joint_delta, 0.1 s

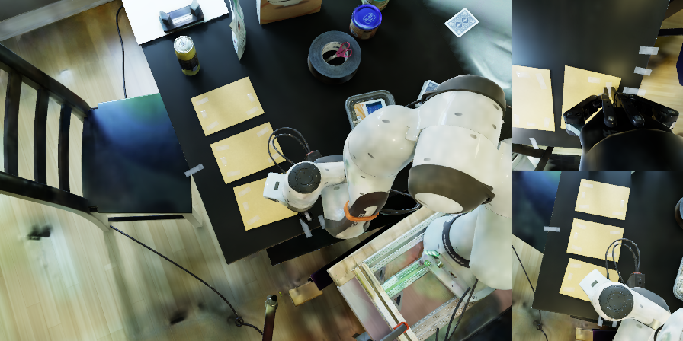R joints 29 27 7 -147 -29 173 -24, 310 276 18, 0 -1 -100, -100 2 0, 13. Camera 152 485 1383, 22 -12 -97, -54 -84 -1

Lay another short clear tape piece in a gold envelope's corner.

R499496501498501497496490
